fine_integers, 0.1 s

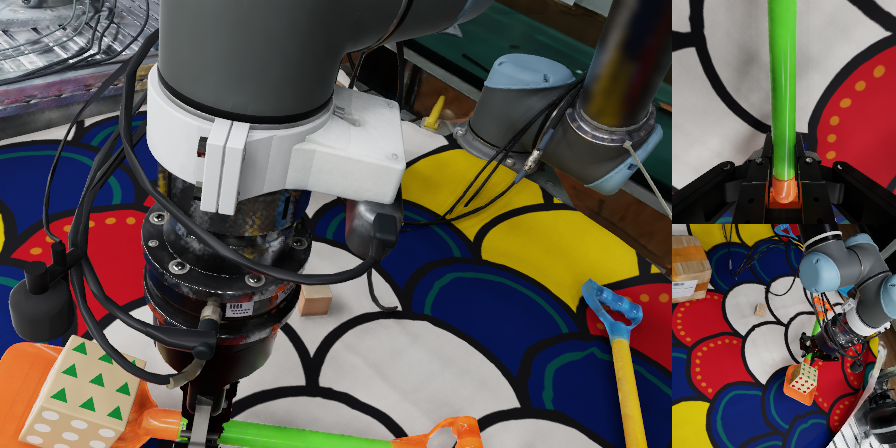R 672 120 49, -1 0 -100, 72 70 0, 20. Camera 831 293 455, -65 -44 -61, -68 71 21
67198,12017,4912,-12190,-28903,25,1969

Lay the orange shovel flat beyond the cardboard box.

67507,10032,4838,-13605,-28284,18,40
